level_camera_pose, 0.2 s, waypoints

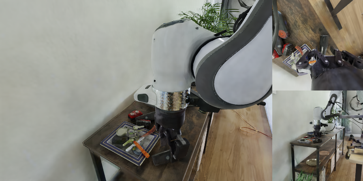R 72 352 304, 0 100 0, 31 -1 -95, 59. Camera 390, -3 43 90, 100 7 0
R518588326500600500531499405059

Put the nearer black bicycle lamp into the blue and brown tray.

R517591325501600500528500404060
